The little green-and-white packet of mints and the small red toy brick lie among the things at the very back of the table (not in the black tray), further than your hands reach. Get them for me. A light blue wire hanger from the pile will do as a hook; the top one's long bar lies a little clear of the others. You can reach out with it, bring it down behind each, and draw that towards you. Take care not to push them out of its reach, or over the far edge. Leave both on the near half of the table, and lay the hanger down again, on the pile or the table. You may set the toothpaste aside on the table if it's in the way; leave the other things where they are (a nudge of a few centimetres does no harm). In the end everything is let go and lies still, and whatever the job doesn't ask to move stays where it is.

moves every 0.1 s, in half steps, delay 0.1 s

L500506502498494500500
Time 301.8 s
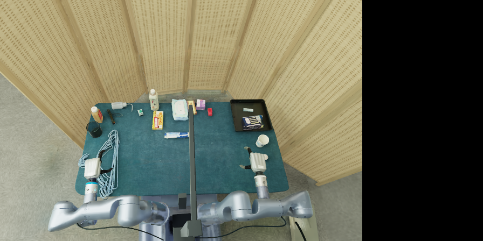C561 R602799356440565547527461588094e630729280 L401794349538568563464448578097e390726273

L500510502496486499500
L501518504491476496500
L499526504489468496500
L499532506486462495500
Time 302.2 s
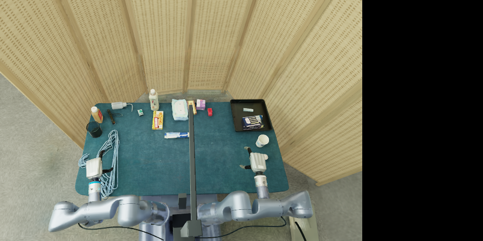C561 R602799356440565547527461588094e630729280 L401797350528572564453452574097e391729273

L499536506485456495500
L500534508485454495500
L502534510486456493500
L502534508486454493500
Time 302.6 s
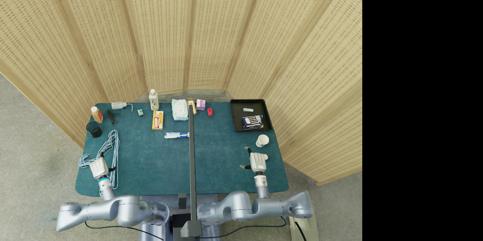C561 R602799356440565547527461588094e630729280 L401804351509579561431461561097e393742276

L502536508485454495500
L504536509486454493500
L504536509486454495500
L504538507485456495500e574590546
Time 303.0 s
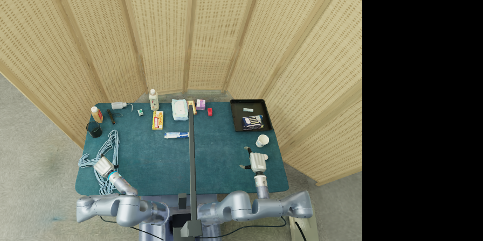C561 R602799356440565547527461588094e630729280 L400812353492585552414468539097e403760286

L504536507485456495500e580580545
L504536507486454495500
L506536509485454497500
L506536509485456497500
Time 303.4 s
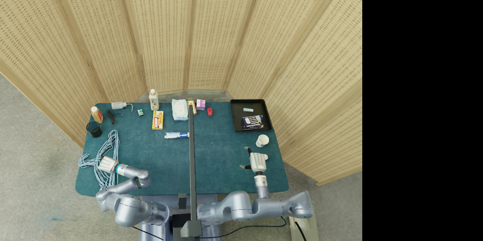C561 R602799356440565547527461588094e630729280 L400819354478590537405472512097e418773297

L506534509485460495500
L506534507487468497500
L506534507491474498500
L507550504493482497500
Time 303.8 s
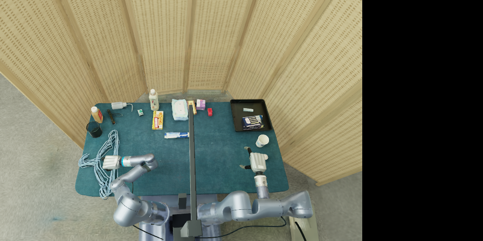C561 R602799356440565547527461588094e630729280 L400826356472593522404473491097e431775309

L505562503495488497500
L506556501498494499500
L505544503
L504524501e504494509
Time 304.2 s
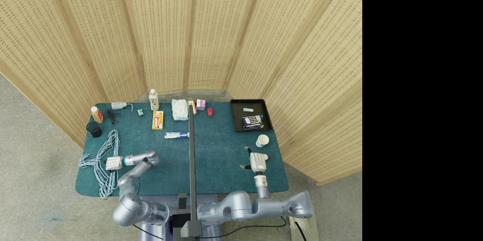C561 R602799356440565547527461588094e630729280 L400836356471594519405473485097e437776312

L504508501e494492510
hold
hold
hold
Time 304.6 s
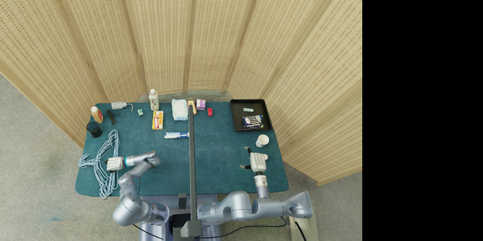C561 R602799356440565547527461588094e630729280 L401838356471594519405474486097e438775313

hold
L498504500
L500510500
L502512500
L504514499
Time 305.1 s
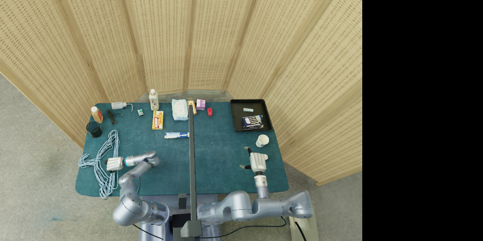C561 R602799356440565547527461588094e630729280 L400839356471594519405473486097e438775314

L502514500e497490513
L502512501e495488515
L500510500
L502510500
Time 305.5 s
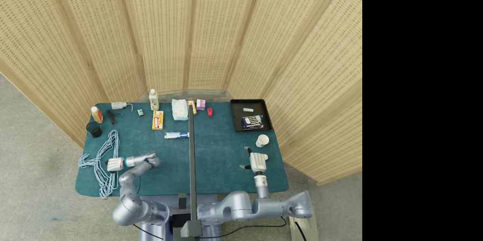C561 R602799356440565547527461588094e630729280 L400841356471594519405473485097e438774315

L502512500
L502512501
L502512500e501492512
L504512499e499490513
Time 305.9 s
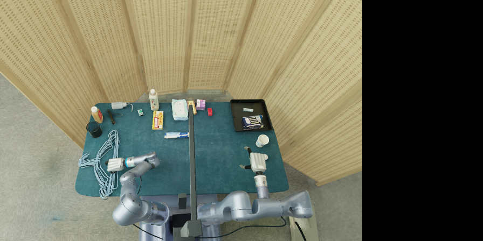C561 R602799356440565547527461588094e630729280 L401843356471594520405474485097e439774316

L500510500
L502510501
L502512501
L504512499
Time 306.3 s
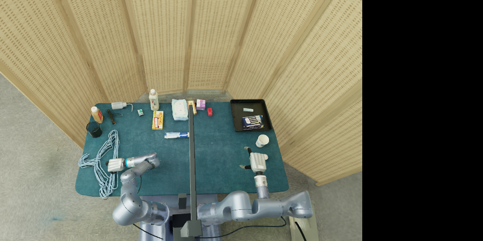C561 R602799356440565547527461588094e630729280 L400845356471594519405473486097e440773317

L504512499
L504512499e503492512
L502512500e503490514
L500510500
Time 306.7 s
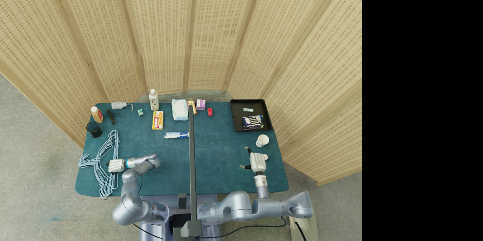C561 R602799356440565547527461588094e630729280 L401847356471594519405474486097e442773318

L500510502
L504512501
L504508499
L500500500500500500500
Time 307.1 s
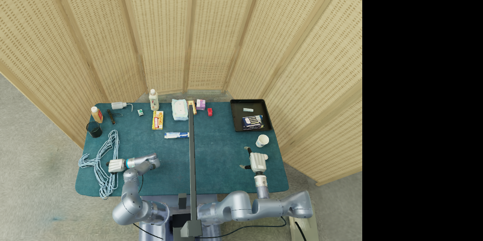C561 R602799356440565547527461588094e630729280 L400848356470593519405472485097e443772319

hold
hold
hold
L506488499500500498460
L509474496499502496460
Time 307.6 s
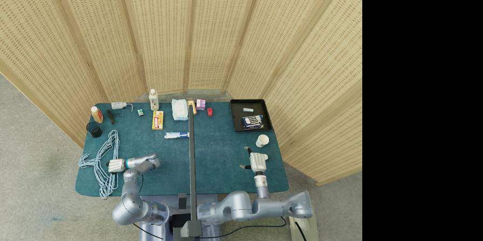C561 R602799356440565547527461588094e630729280 L401847356471594519405474486075e442772319

L507480496498500499460
L508494498498498500467
L513502501500500500480
L509504502e505490511
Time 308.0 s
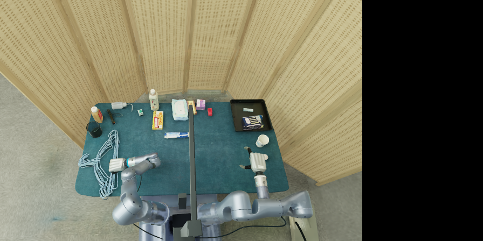C561 R602799356440565547527461588094e630729280 L403845356472594519404474486021e441771320

L506506501e508490515
L507508503
L511512502
L513514501
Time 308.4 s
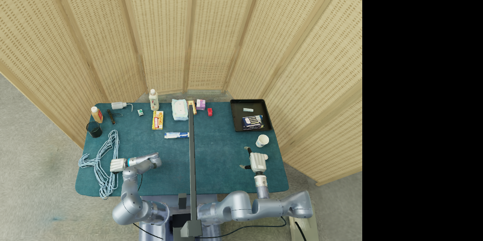C561 R602799356440565547527461588094e630729280 L404846356471594519405474486021e443770321

L523508503
L528502504
L524502505
L511492502
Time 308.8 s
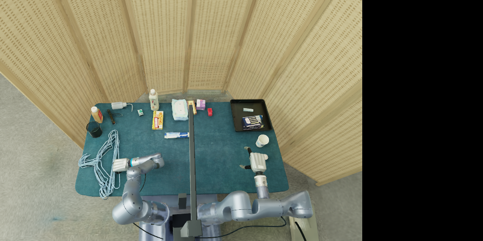C561 R602799356440565547527461588094e630729280 L408847357472594519404474486021e446770322

L504484501e485482514
L493486497e481482515
L487494497
L487500497
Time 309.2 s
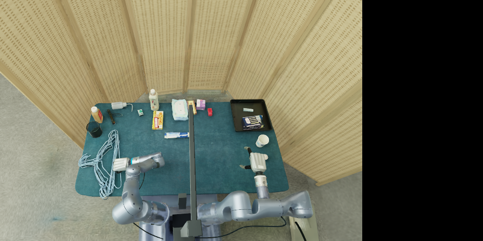C561 R602799356440565547527461588094e630729280 L407845357472594519404474486021e445768324

L487500497
L494500499
hold
hold
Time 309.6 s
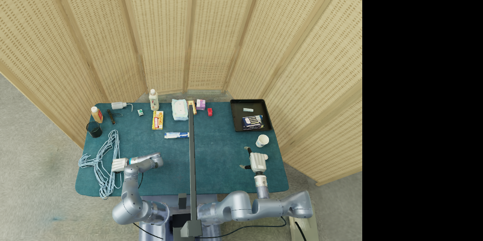C561 R602799356440565547527461588094e630729280 L406845357472594518404474486021e444768324

hold
L500506500500496500500
L500512498500490500500
L506512499500492498500
L506512501
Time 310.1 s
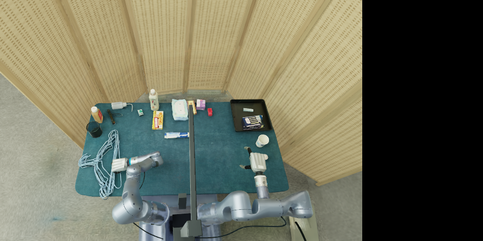C561 R602799356440565547527461588094e630729280 L406846357471594518405474481021e447769324

L504514499
L503514497
L504508499
hold
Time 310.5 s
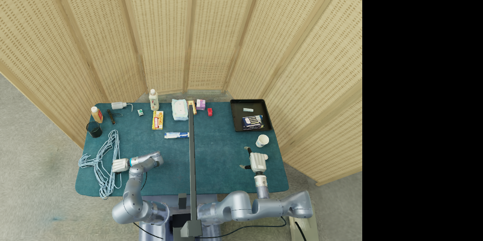C561 R602799356440565547527461588094e630729280 L406848357471594518405474481021e450769324

hold
hold
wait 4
L500500500500500500481
L500500500500500500481
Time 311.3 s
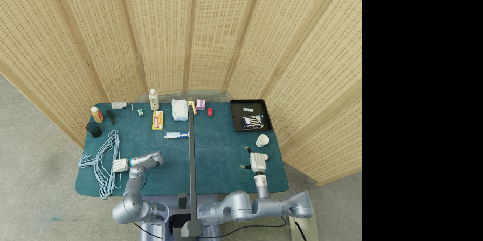C561 R602799356440565547527461588094e630729280 L406848357471594517405474481003e450769324

hold
hold
hold
L500482500
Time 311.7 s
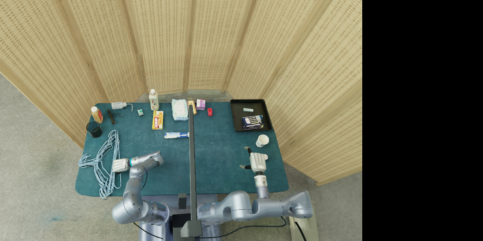C561 R602799356440565547527461588094e630729280 L406848357471594517405474481002e448768324

L500462500
L492434500
L491416498
L491418498
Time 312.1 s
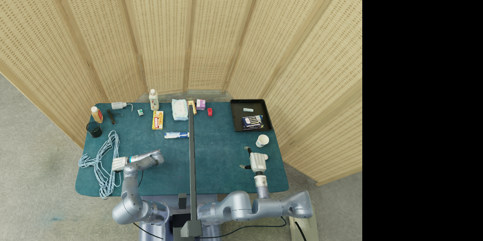C561 R602799356440565547527461588094e630729280 L407837357472594517405475482000e441764326

L493430496e464458521
L497464497e483470516
L496486499
hold
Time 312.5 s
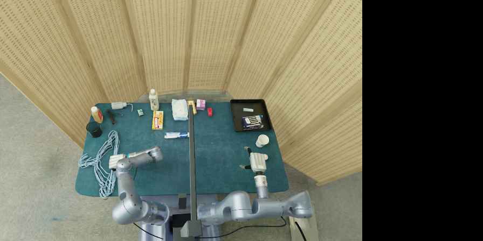C561 R602799356440565547527461588094e630729280 L406828356471594517405474481000e435759328

hold
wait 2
L500516500
L502534500500502500500
L504554501500506500500
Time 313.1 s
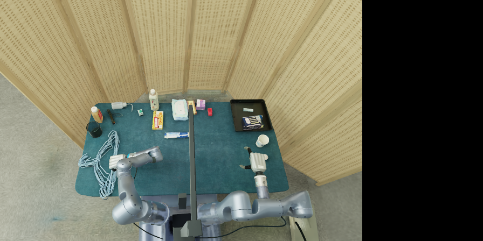C561 R602799356440565547527461588094e630729280 L406832356471594517405474481000e437761328

L505558503500506500500
L504548501
L502538501500504500500
L500532502e525506500
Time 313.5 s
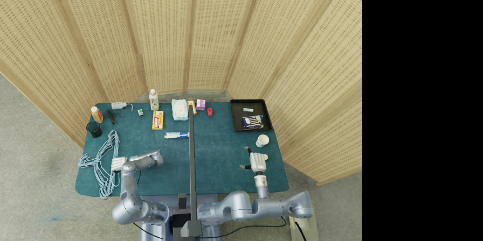C561 R602799356440565547527461588094e630729280 L406842356472594518405474484000e442765326

L502528501e523504503
L502522501500502500500
L504520499
L502512500
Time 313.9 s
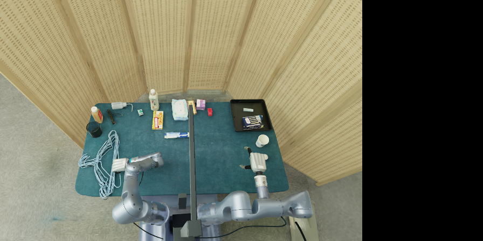C561 R602799356440565547527461588094e630729280 L407847356472594518404474485000e446766326

L500510500
L498512500
L500514502
L502514501
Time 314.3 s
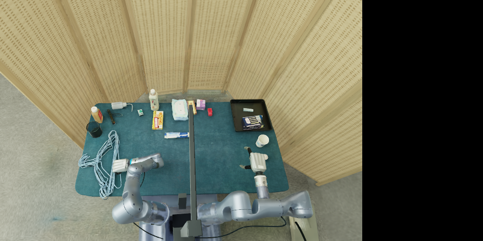C561 R602799356440565547527461588094e630729280 L407849356472594518405474485000e448768325

L502508500
hold
hold
hold
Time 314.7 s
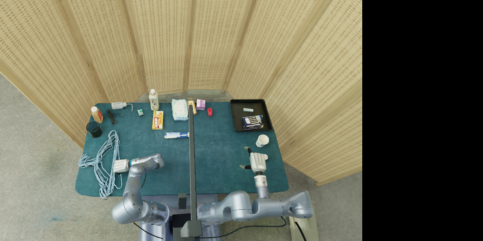C561 R602799356440565547527461588094e630729280 L407850356472594518404474485000e449768324

L500500500500502500517
L500500500500502500517
L496500501500500502512
hold
L504502501
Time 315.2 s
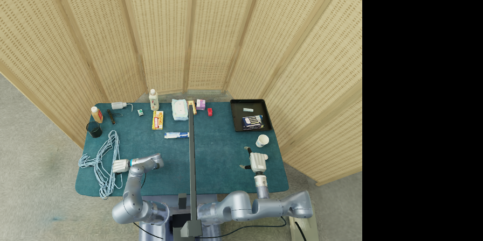C561 R602799356440565547527461588094e630729280 L407850356471594519405474486012e450768324

hold
hold
L500496500500498500500
L500490500500496500500
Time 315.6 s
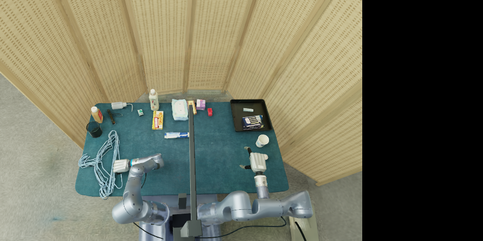C561 R602799356440565547527461588094e630729280 L407850356472594519405474486012e450768324

L498486500500494500500
L500488500500494500500
L500494500
hold
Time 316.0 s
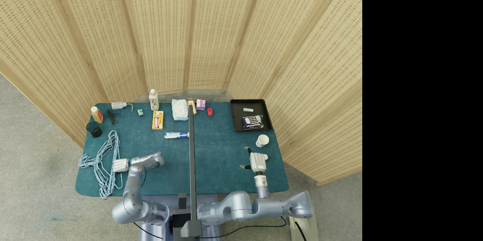C561 R602799356440565547527461588094e630729280 L407848357471594518405474483012e450767325

hold
hold
L500498500500498500485
L502496500500498500485
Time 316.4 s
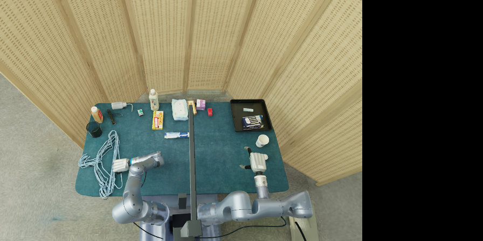C561 R602799356440565547527461588094e630729280 L407848356471594518405474482005e450767325

hold
hold
L500486500
L500472500
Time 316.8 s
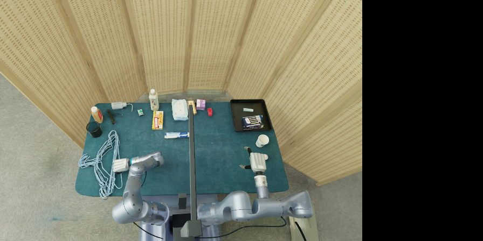C561 R602799356440565547527461588094e630729280 L408847357471594517405474482004e448766326

L496452499
L496440499
L493440497
L495448497e468460520
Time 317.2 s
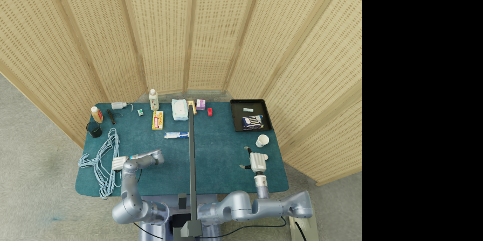C561 R602799356440565547527461588094e630729280 L407836357471594518405474482004e441761329

L497472497e485472514
L498490499
hold
hold
